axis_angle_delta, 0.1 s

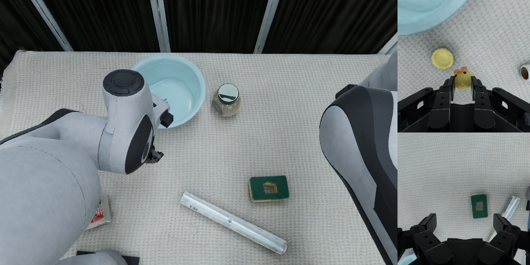R 339 -247 313, 3 -1 -100, -100 -3 -3, 85. L 320 180 105, -11 6 -99, -50 -87 1, 24. Camera 114 13 853, 36 3 -93, 10 -100 1

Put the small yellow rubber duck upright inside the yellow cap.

left position: 3.0 2.6 -0.6; rotation: 0.53 0.31 -0.79 0.4; gripper: 0.0
